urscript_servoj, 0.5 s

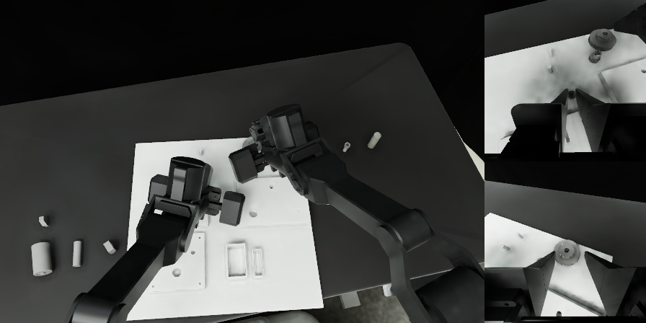R joints 14 119 78 -4 0 0, 527 -123 63, 69 16 -71, 23 -97 0, 47. L joints -27 120 73 -3 0 0, 465 19 27, 58 -29 -76, -45 -90 0, 10. Camera 154 7 758, 44 -10 -89, -21 -98 0
servoj([0.2382, 2.0825, 1.3616, -0.0644, 0.0061, 0.0072]) # right
rq_move(114) # right
servoj([-0.4642, 2.0992, 1.2810, -0.0467, 0.0004, 0.0008]) # left
rq_move(226) # left

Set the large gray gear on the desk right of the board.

servoj([0.2434, 2.1064, 1.3806, -0.0595, 0.0026, 0.0020]) # right
servoj([-0.4640, 2.0878, 1.2918, -0.0709, 0.0006, 0.0010]) # left
rq_move(247) # left
